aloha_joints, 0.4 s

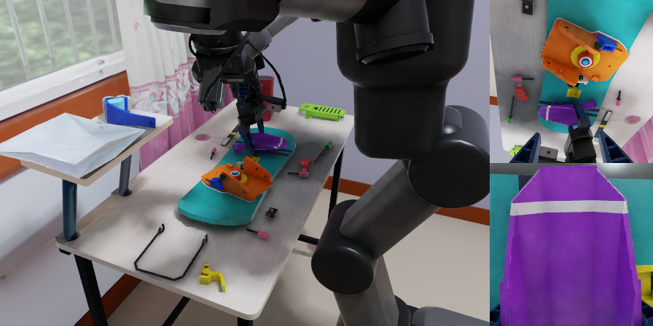R joints -73 -47 92 -71 84 -68 -52, 347 -200 44, -25 -1 -97, -4 100 0, 85. L joints -79 83 -65 -132 -78 -59 98, 285 102 293, 3 -38 -92, 97 24 -7, 42. Camera -64 816 601, 35 -79 -50, -91 -41 0
[-1.372, 1.447, -1.141, -2.311, -1.362, -1.037, 1.717, 0.42, -1.280, -0.816, 1.609, -1.239, 1.459, -1.182, -0.906, 0.84]

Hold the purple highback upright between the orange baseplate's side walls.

[-1.433, 1.364, -1.148, -2.247, -1.352, -1.075, 1.379, 0.18, -1.297, -0.874, 1.587, -1.319, 1.433, -1.186, -0.846, 0.44]
